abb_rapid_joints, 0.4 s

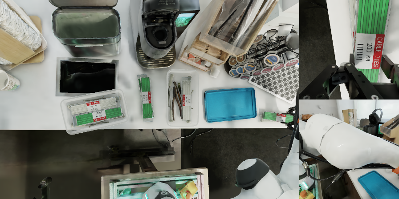R joints -52 58 -16 -54 16 111 33, 391 -683 30, 0 -1 -100, 99 -16 0, 48. Camera 447 205 891, 6 -16 -98, -2 -99 16
MoveAbsJ [-51.8,57.8,-16.1,-54.1,15.8,111.4,32.7], vmax, fine, tool0;
g_MoveTo 48.1;

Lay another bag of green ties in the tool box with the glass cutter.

MoveAbsJ [-48.6,46.2,-17.1,-64.3,14.4,109.7,32.4], vmax, fine, tool0;
g_MoveTo 8.2;
